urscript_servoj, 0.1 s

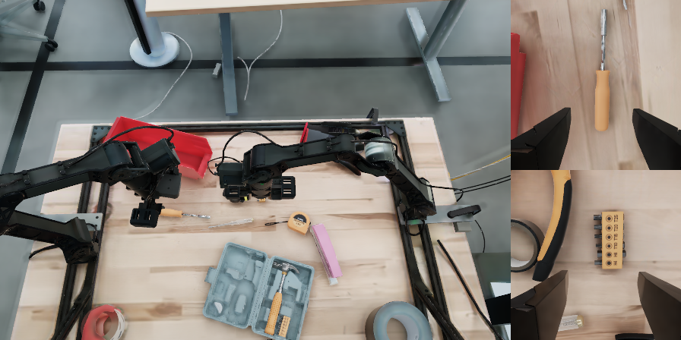R joints -9 129 106 -66 6 88, 88 -28 47, 9 0 -100, -12 -99 -1, 46. L joints 21 74 58 -63 2 34, 80 228 137, 3 -20 -98, -97 24 -8, 47. Camera -323 53 1052, 44 -7 -89, -14 -99 1
servoj([-0.1556, 2.2589, 1.8418, -1.1451, 0.0981, 1.5332]) # right
rq_move(107) # right
servoj([0.3664, 1.2936, 1.0164, -1.0939, 0.0387, 0.5998]) # left
rq_move(106) # left

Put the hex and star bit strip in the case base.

servoj([-0.2005, 2.2500, 1.8206, -1.1352, 0.1070, 1.4631]) # right
rq_move(104) # left
